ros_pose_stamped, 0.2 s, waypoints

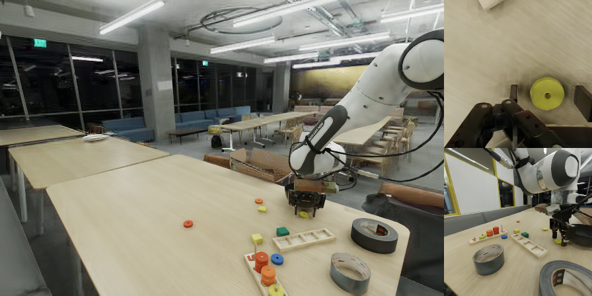R 516 -233 14, 0 0 -100, 85 52 0, 62. Camera 195 557 500, 69 -68 -25, -71 -71 -2
pose: {position: {x: 0.5159, y: -0.2325, z: 0.0139}, orientation: {x: 0.490, y: 0.872, z: -0.002, w: 0.001}}
gripper: {position: 0.0623}

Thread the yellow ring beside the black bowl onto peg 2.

gripper: {position: 0.0219}
